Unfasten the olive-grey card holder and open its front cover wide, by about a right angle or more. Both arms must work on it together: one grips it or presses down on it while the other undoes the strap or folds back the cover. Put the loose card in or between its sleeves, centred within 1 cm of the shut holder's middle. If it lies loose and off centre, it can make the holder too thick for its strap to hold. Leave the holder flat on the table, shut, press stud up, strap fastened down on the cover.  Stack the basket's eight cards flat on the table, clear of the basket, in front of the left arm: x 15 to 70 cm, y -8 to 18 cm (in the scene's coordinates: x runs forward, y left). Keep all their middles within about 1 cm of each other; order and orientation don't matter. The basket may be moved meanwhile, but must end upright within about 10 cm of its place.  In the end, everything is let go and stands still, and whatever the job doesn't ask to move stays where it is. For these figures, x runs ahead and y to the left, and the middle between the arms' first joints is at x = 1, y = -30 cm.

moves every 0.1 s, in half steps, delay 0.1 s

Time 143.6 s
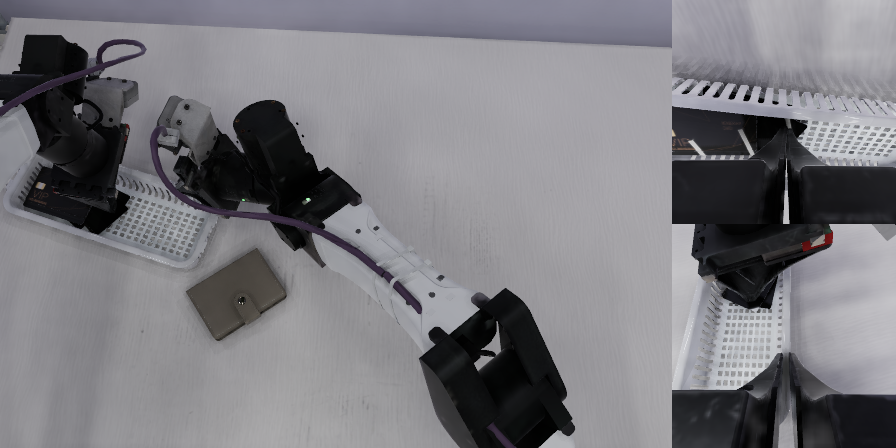C567 R451677342410534528530500595008 L428687340504598519599499483000

L521516515498486502500
L519516511498488502500
L516516507496490502500
L512516503496494502500
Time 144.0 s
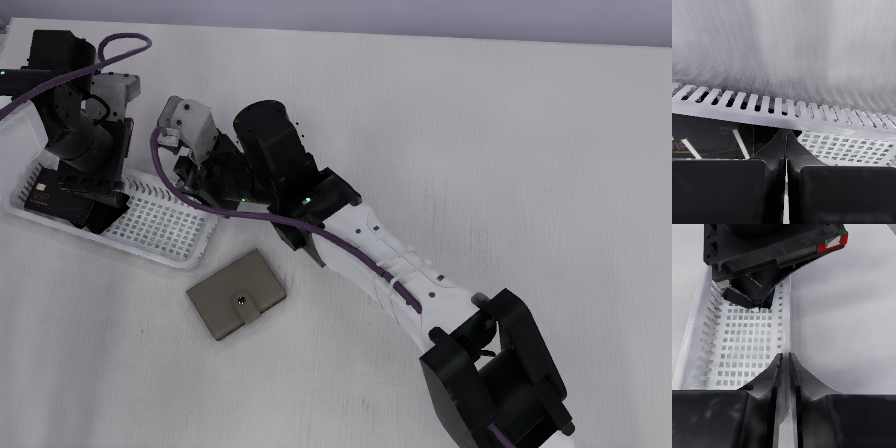C567 R451677342410534528530500595008 L429687342503598520599499487000

L512516501496494502500
L512516501
L512516501
L510516501
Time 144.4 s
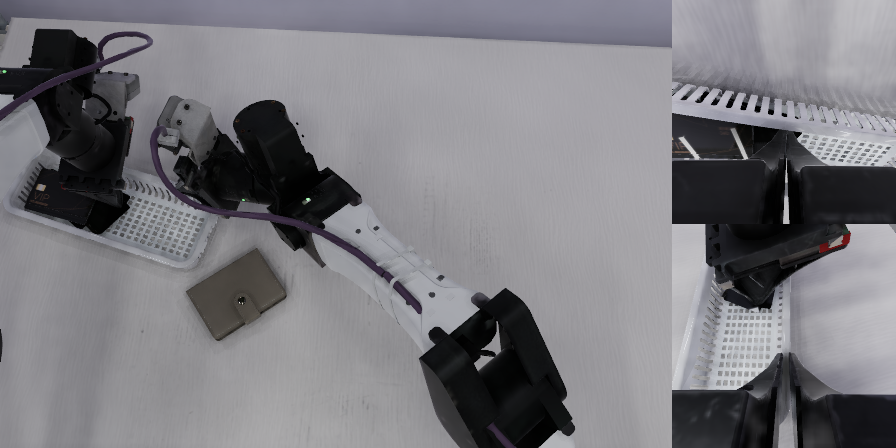C567 R451677342410534528530500595008 L429687342502598520599500489000

L510514499
L508514500
L506514500
L506514498
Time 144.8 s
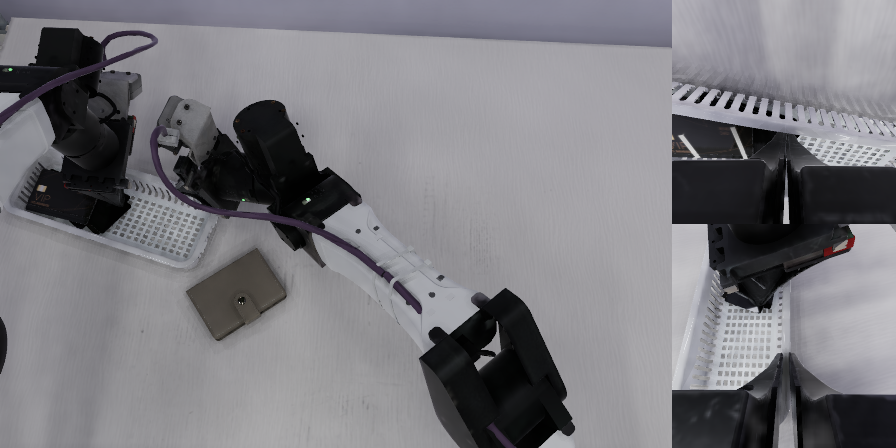C567 R451677342410534528530500595008 L430687342501598519600501490000

L506514498
L506506498498502498500
L506498498500504498500
L504490498
L504482496
L502476496502506498500
L502468496502508498500
L502464494502508498500
L502458494504508498500
L509458489504514498500
L515458485504522498500
L521460481504526498500
L523462479504526498500
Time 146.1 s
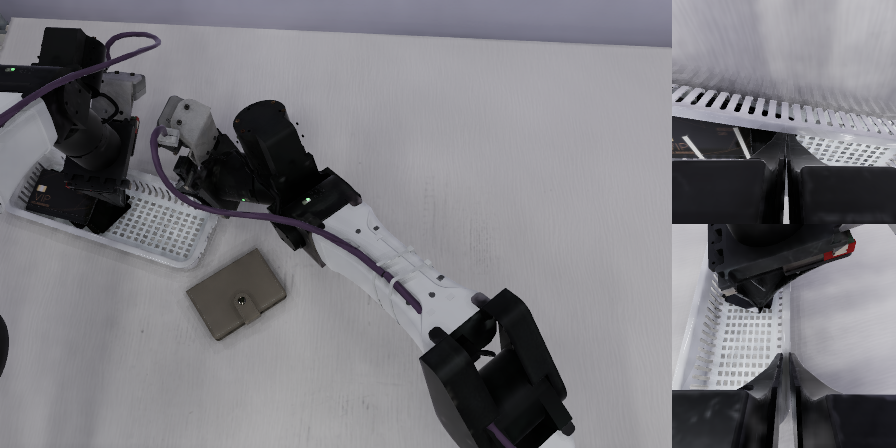C567 R451677342410534528530500595008 L431687342501598519599501487000

L523462479504524498500
L519462483506522498500
L517462487508520496500
L517462487508520496500
